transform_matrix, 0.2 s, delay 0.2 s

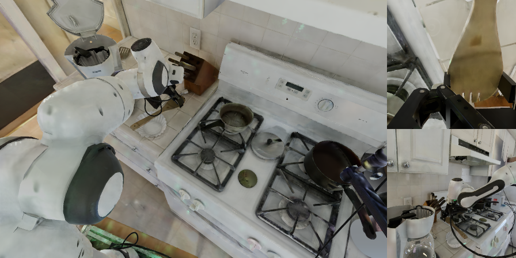R 665 40 108, 24 -17 -96, 51 86 -2, 63. Camera 133 -242 779, 52 19 -83, 35 -94 0
matrix: -0.828 0.505 0.244 0.665 0.477 0.863 -0.167 0.040 -0.295 -0.022 -0.955 0.108; gripper: 0.063

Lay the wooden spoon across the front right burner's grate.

matrix: -0.854 0.437 0.281 0.636 0.415 0.899 -0.136 -0.025 -0.312 0.000 -0.950 0.114; gripper: 0.022
